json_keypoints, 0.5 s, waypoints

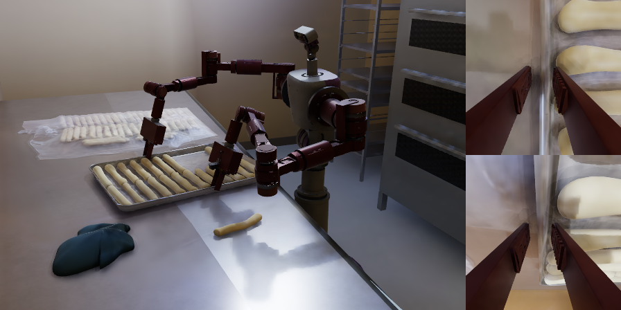R 717 -215 34, 28 10 -95, -33 95 0, 25. L 474 190 34, 35 15 -93, 27 -96 -5, 24. Base. Camera 766 1852 777, -20 -92 -34, -98 21 0
{"right": {"points": [683.0, -226.5, 148.5, 724.1, -236.2, 33.9, 709.6, -194.0, 33.9]}, "left": {"points": [432.2, 172.2, 145.2, 480.1, 168.3, 33.1, 468.3, 210.8, 35.3]}, "base": [0.0, 0.0, 0.000]}

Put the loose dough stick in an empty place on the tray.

{"right": {"points": [684.4, -229.1, 151.2, 725.3, -238.6, 36.7, 711.0, -196.8, 36.6]}, "left": {"points": [431.2, 173.3, 144.6, 478.7, 170.5, 32.3, 466.0, 213.0, 34.6]}}
